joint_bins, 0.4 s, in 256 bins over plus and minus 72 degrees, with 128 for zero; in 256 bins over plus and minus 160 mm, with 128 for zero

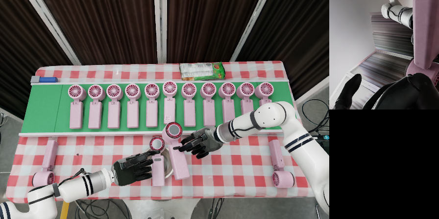R joints 56 -87 64 -58 108 74 -114, 346 -48 190, -13 98 13, 26 16 -95, 31, tips -28 98 111, -47 123 133, -42 84 79, -49 82 58, -69 84 49. L joints -25 -80 -26 -101 -40 -17 11, 318 38 229, 53 -61 59, 36 -47 -81, 67, tips 19 86 127, 36 141 141, 40 86 94, 46 86 65, 62 90 52. Camera 209 -6 889, 37 1 -93, 3 -100 0

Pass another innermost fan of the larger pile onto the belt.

118 106 145 133 145 115 114 18 128 128 128 128 128 128 128 128 128 128 128 128 128 128 128 123 130 149 149 137 85 112 181 128 128 128 128 128 128 128 128 128 128 128 128 128 128 128
